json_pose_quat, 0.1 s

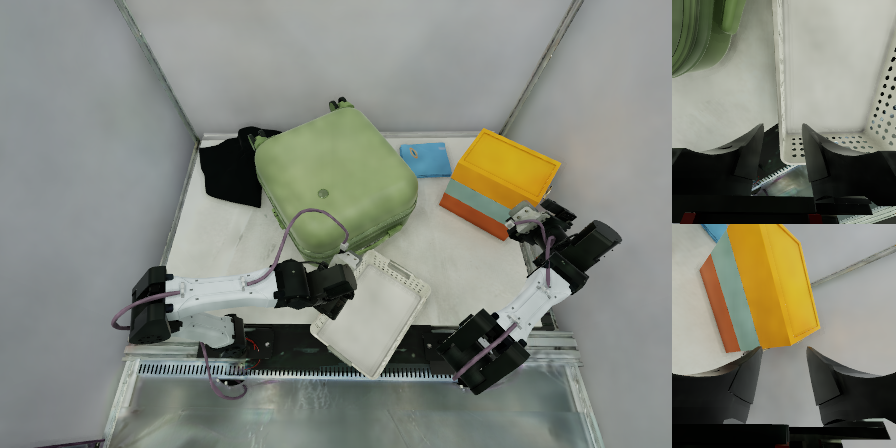R 281 -462 243, 96 14 -26, 30 -52 80, 57. L 92 46 114, 35 -29 -89, -60 -80 3, 50. Camera -161 2 956, 49 3 -87, 1 -100 -3
{"right": {"position": [0.281, -0.462, 0.243], "rotation": [0.247, 0.671, 0.424, 0.555], "gripper": 0.057}, "left": {"position": [0.092, 0.046, 0.114], "rotation": [0.086, 0.923, -0.306, 0.218], "gripper": 0.050}}

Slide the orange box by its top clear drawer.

{"right": {"position": [0.283, -0.485, 0.245], "rotation": [0.300, 0.604, 0.487, 0.555], "gripper": 0.050}, "left": {"position": [0.096, 0.051, 0.116], "rotation": [0.073, 0.924, -0.300, 0.227]}}
